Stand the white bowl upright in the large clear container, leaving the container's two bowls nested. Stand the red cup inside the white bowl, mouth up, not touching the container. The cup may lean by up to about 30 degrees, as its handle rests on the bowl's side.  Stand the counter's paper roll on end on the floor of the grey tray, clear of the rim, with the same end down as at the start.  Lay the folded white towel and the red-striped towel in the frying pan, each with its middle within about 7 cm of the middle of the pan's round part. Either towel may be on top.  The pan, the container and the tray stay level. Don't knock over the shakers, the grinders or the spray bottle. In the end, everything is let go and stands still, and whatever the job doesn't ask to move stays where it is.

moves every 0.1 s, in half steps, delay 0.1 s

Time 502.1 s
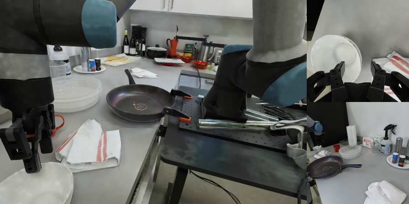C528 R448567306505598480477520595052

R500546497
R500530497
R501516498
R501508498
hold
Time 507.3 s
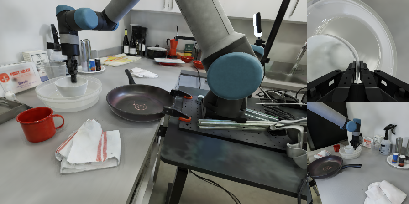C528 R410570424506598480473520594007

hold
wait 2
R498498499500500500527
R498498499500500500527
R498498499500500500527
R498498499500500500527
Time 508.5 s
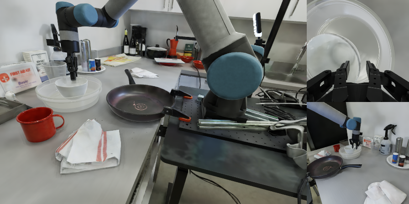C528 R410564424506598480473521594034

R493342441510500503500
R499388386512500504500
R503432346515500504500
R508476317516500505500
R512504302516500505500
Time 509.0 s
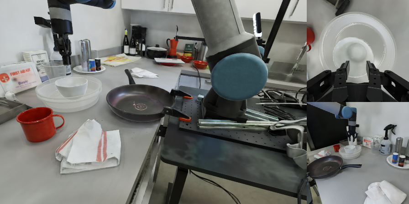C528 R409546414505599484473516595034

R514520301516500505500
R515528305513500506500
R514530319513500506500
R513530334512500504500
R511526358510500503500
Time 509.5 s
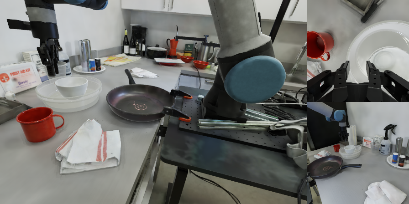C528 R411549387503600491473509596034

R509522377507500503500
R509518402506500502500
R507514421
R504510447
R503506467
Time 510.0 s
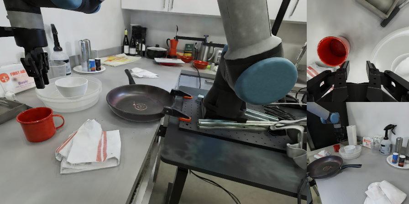C528 R412553367502600496473505596034

R502504481
R500502490
R501502496
hold
hold
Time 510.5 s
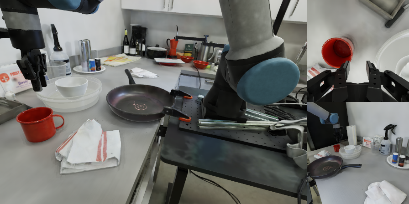C528 R413553364502600496473504596034

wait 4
R500522484
R500544472
R499568463
R500586462500500503500
R499588469
R500586477
R501572486
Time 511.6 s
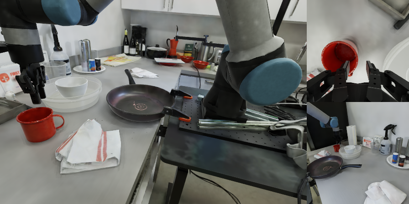C528 R413564359501600496473504596034

R501560493
R501540496
R501524498
R500514500
R500506500
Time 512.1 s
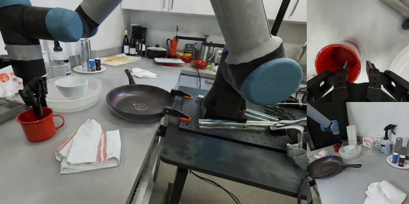C528 R413572358501600496473504596034

hold
hold
hold
hold
R500498500500500500466
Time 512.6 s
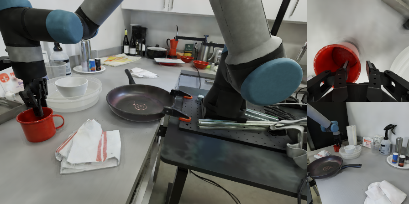C528 R413573358501600496473504596034

R500498500500500500466
R500498500500500500466
hold
R500496500500500500480
R498496499500500500494
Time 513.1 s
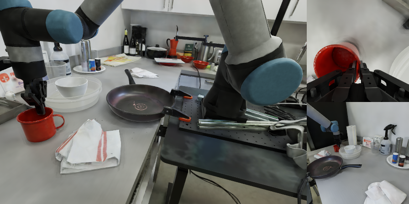C528 R413573358501600496473504596006

R497472500500500500495
R497446500500500500495
R500402510500500500495
R501366518501498498495
R512348553504498495495
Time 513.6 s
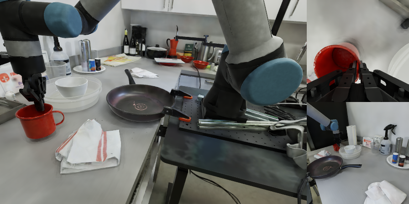C528 R413567358502600496473504596005

R521338586505500494495
R530358629508500491495
R538378661508500491495
R526398685509500489495
R513410698509500489495
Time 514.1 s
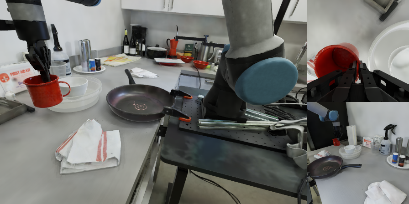C528 R417547372506600499473503596005

R487420702509500489495
R464424705509500489495
R446458695507500488495
R435492686507500488495
R444546647506500489495
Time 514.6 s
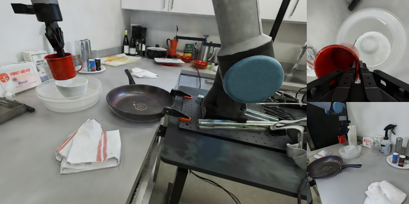C528 R415536398511599503473500596005

R457588609506500489495
R472612570506500492495
R485622542504500495495
R491614524
R497604513
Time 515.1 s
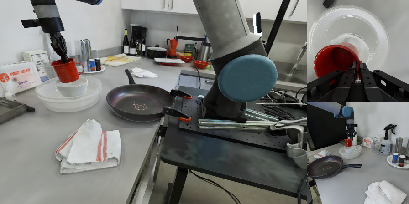C528 R408547416517598506472499596005

R499586507
R501570506
R502550504
R502534504
R502520504
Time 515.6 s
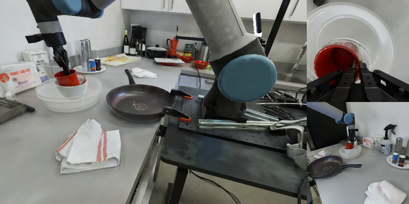C528 R408558417517598506472499596005

R502514504
R502510504
R502508504
R502504504
hold
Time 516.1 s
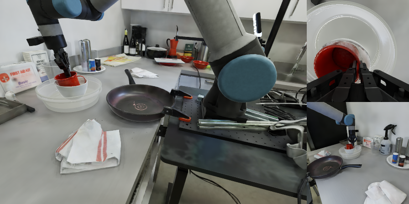C528 R408560417517598506472499596005

hold
hold
hold
hold
R500498500500500500540
R500498500500500500540
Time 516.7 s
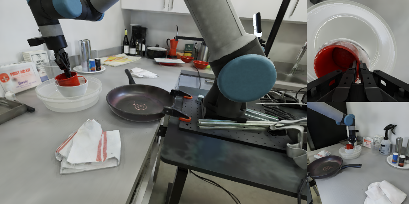C528 R408560417517598506472499596005

R494466498500500500540
R489434494500500500540
R485382480499490502540
R485340465500480503540
R506338423498462506540
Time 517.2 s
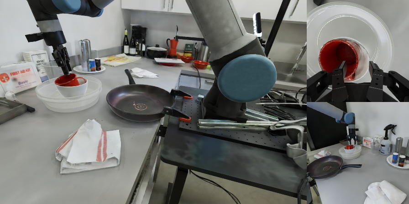C528 R408557417518598506472499596045

R531348384495446509540
R562398349494432511529
R588444327493424512516
R606492313491420511500
R617524309491418511500
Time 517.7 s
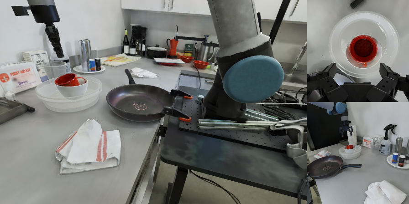C528 R413536400512599508446500584085

R623546309490418510500
R624560310490418510500
R625568315488420508500
R623574321488420508500
R614570335488426506500
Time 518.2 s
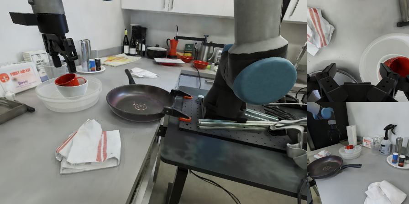C528 R431543372504600506416500555085

R607568347489432504500
R591558368490442502500
R580550384492450504500
R563538409493464502500
R549530426496478502500
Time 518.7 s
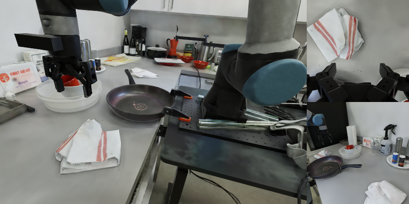C528 R446554351501600502403501524085

R533518449497488500500
R521510468499494502500
R511504480
R504500488
R502498491
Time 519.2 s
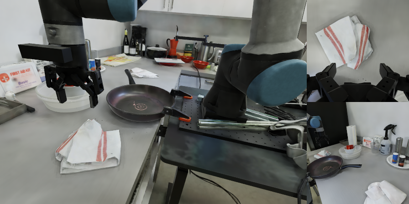C528 R451557344501600500401501517085

R501498493
R499498494
hold
hold
hold
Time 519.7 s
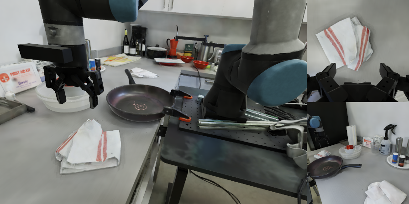C528 R452557343501600500401500516085

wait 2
R506524492
R513548480
R517584473
R519610469500502500500
R516622477
R513626484
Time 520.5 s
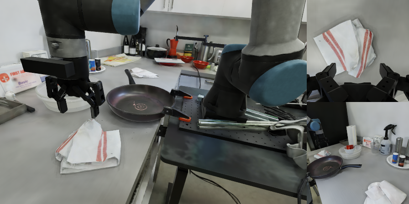C528 R453565340500600500401500517085

R509616492
R507604495
R505586497
R504570498
R503548500
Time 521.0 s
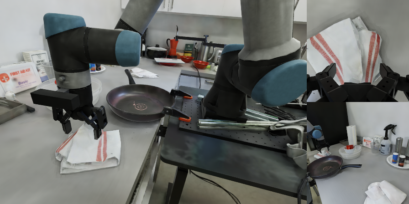C528 R454580338500600500401500517085

R503532500
R503520500
R503512500
R503508500
R503506500
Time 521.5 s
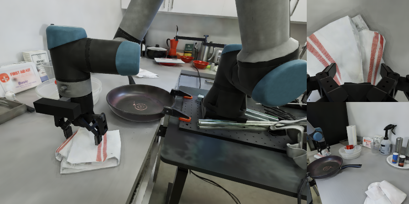C528 R454585338500600500401500517085

R503504500
hold
hold
hold
hold
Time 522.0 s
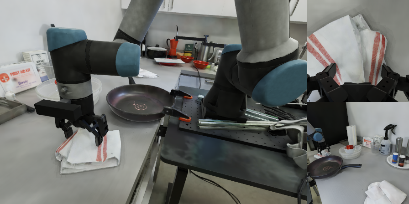C528 R454586338500600500401500517085

hold
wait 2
R499498502500500500460
R499498502500500500460
R499498502500500500460
hold
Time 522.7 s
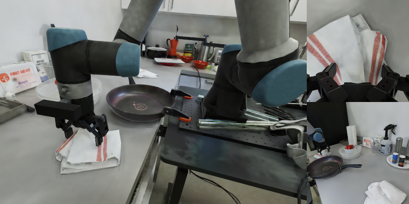C528 R454586338500600500401500517078

R499498502500500500460
R502500501500500500460
R502500501500500500460
R502500501500500500460
R500474500500500500460
